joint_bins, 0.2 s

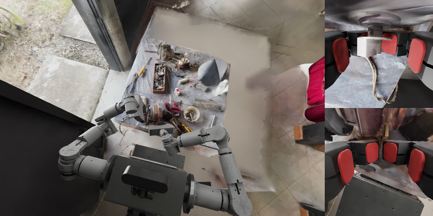R joints -10 110 146 88 52 -58 -70, 375 66 31, 33 23 -92, 32 -94 -12, 2. L joints -128 -93 141 -97 -33 116 7, 421 189 23, 2 -10 -99, -96 -28 1, 1. Camera 128 -36 1303, 30 7 -95, 23 -97 0

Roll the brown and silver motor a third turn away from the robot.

126 129 128 126 128 128 127 0 128 128 128 128 128 128 128 0
